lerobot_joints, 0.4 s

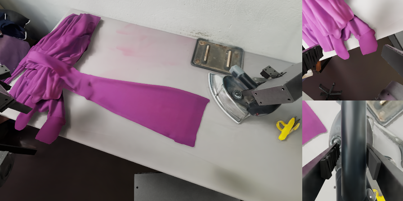R joints 140 -76 -121 -93 28 115 19, 459 -165 105, 29 16 -94, 50 -87 0, 38. L joints 48 59 -77 -111 -43 143 -1, 424 544 161, 3 -1 -100, -67 -74 -1, 96. Camera 239 182 551, 39 -3 -92, -3 -100 2
{"right_j1.pos": 140.2, "right_j2.pos": -76.0, "right_j3.pos": -121.0, "right_j4.pos": -92.5, "right_j5.pos": 27.5, "right_j6.pos": 115.1, "right_j7.pos": 18.6, "right_grip.pos": 39, "left_j1.pos": 48.4, "left_j2.pos": 59.3, "left_j3.pos": -77.1, "left_j4.pos": -110.9, "left_j5.pos": -42.8, "left_j6.pos": 143.1, "left_j7.pos": -0.9, "left_grip.pos": 100}

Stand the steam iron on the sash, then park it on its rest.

{"right_j1.pos": 139.9, "right_j2.pos": -75.8, "right_j3.pos": -120.6, "right_j4.pos": -92.7, "right_j5.pos": 27.7, "right_j6.pos": 114.8, "right_j7.pos": 18.4, "right_grip.pos": 0, "left_j1.pos": 48.4, "left_j2.pos": 59.3, "left_j3.pos": -77.1, "left_j4.pos": -110.9, "left_j5.pos": -42.8, "left_j6.pos": 143.1, "left_j7.pos": -0.9, "left_grip.pos": 99}
